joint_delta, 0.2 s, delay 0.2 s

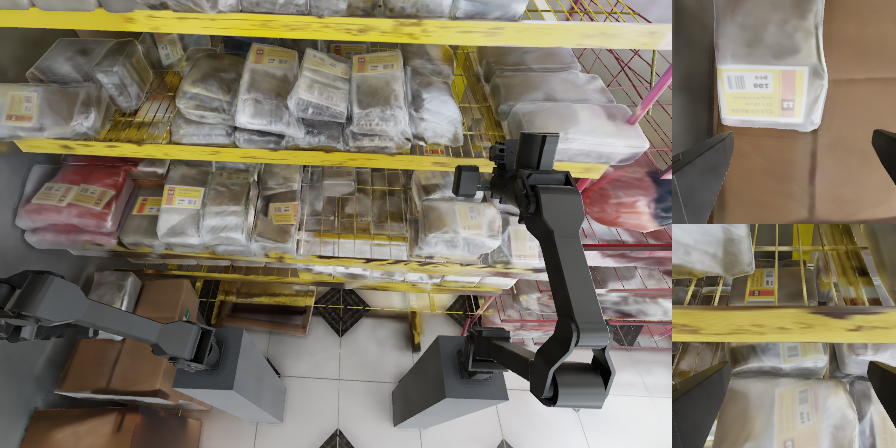R joints 0 64 71 -46 0 1, 326 -311 294, 79 -1 -62, -1 -100 -1, 86. L joints 87 129 77 -37 22 85, 86 695 -61, 37 0 -93, 2 -100 1, 85. Camera -191 0 867, 56 2 -83, 3 -100 0

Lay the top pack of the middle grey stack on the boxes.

L448264393389498449499
